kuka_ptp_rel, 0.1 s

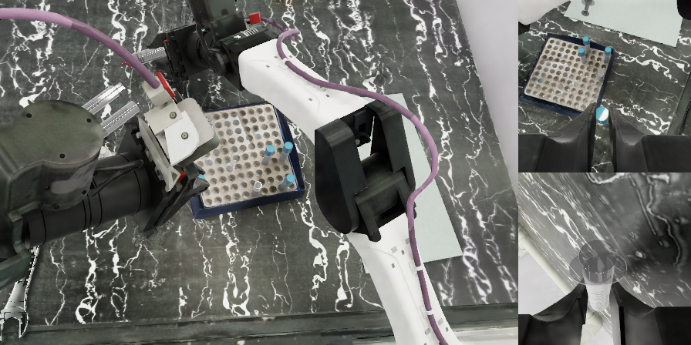R joints 33 153 129 -20 -6 92, 543 101 32, 54 47 -70, -62 -35 -70, 21. L joints -48 64 47 -6 10 4, 227 16 227, 49 -79 -38, -85 -53 -1, 14. Camera 23 15 703, 41 -13 -90, 1 -99 14

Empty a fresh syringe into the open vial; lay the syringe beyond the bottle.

R: PTP_REL {A1 -0.02, A2 -0.08, A3 -0.16, A4 0.15, A5 -0.15, A6 -0.13}
R: GRIP(0.0)
L: GRIP(0.0)
